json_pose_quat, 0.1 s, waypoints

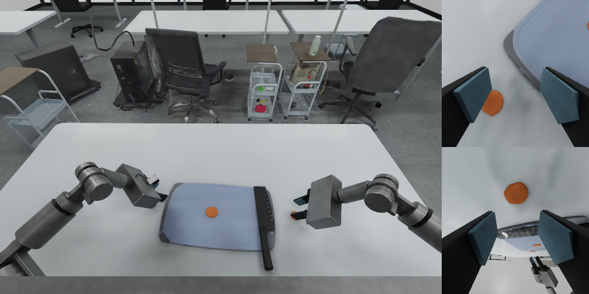R 414 -265 51, 20 48 -85, -92 38 -1, 48. L 479 230 58, 33 -38 -87, -76 -64 -1, 59. Base. Camera 71 0 729, 69 0 -73, 0 -100 0
{"right": {"position": [0.414, -0.265, 0.051], "rotation": [0.227, -0.536, 0.800, 0.148], "gripper": 0.048}, "left": {"position": [0.479, 0.230, 0.058], "rotation": [0.105, 0.876, -0.408, 0.235], "gripper": 0.059}, "base": [0.000, 0.000, 0.000]}

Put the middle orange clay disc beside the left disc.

{"right": {"position": [0.412, -0.260, 0.066], "rotation": [0.231, -0.537, 0.797, 0.151]}, "left": {"position": [0.473, 0.211, 0.061], "rotation": [0.108, 0.875, -0.412, 0.232]}, "base": [0.000, 0.000, 0.001]}
